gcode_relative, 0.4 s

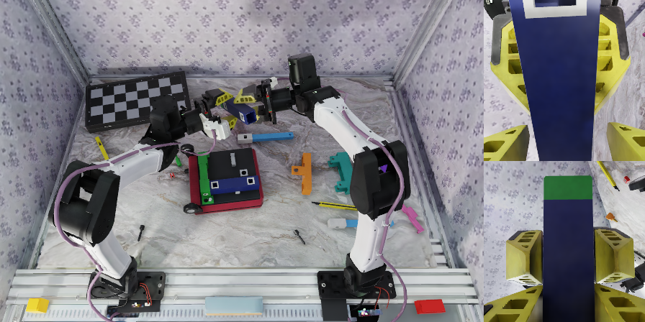R 390 3 269, -5 98 -21, -44 -21 -87, 30. L 404 25 255, 46 -88 -4, -43 -19 -88, 53. Camera -170 -2 953, 50 0 -86, 0 -100 0

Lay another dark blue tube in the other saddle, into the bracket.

T1 G91 G1 X0.7 Y0.2 Z-1.1 A-0.1 B0.1 C0.1 S17.5
T2 G91 G1 X-0.4 Y-0.4 Z0.3 A0.0 B0.0 C-0.1 S53.6
